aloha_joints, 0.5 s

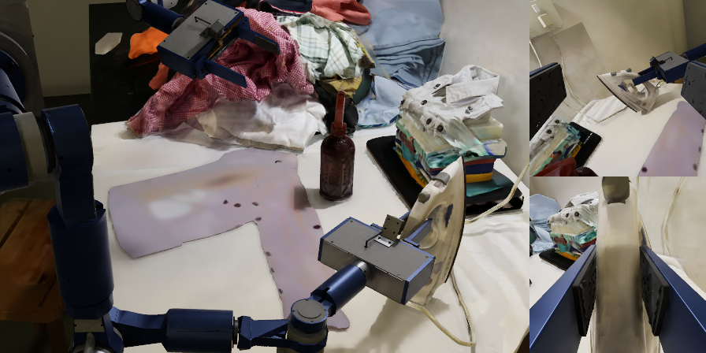R joints -91 90 115 -87 90 50 -90, 614 -318 152, 91 41 -4, 41 -91 -6, 26. L joints -20 59 39 -103 84 23 -163, 479 -1 345, 41 -90 -13, -86 -34 -38, 86. Camera -62 -1105 842, 39 77 -51, 89 -45 0
[-0.344, 1.024, 0.675, -1.804, 1.473, 0.402, -2.844, 1.00, -1.585, 1.576, 2.012, -1.522, 1.576, 0.871, -1.565, 0.30]

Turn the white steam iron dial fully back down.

[-0.344, 1.024, 0.675, -1.804, 1.473, 0.402, -2.844, 1.00, -1.660, 1.569, 2.051, -1.555, 1.677, 0.925, -1.626, 0.17]
